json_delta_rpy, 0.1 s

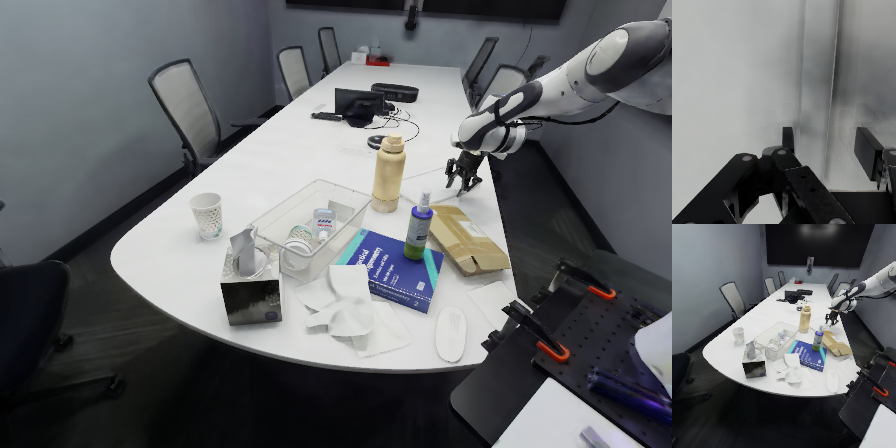R 645 -426 34, 19 0 -98, -98 11 -19, 49. Camera 131 572 597, 62 -53 -58, -63 -78 4

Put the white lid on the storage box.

{"arm": {"position": {"x": 0.0, "y": 0.0, "z": -2.4}, "grip": 0.55}}
